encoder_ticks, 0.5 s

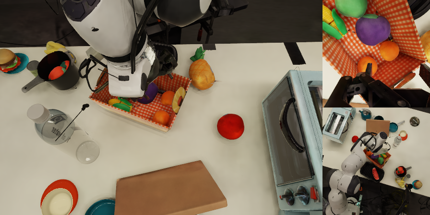R joints -10 31 -24 -106 28 117 -63, 513 -263 143, -9 29 -95, -24 92 31, 82. Camera 806 -366 631, -42 16 -89, 38 92 -2
1932,2395,1777,844,2365,3383,1332,82

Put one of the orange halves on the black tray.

1938,2423,1771,866,2377,3364,1424,82
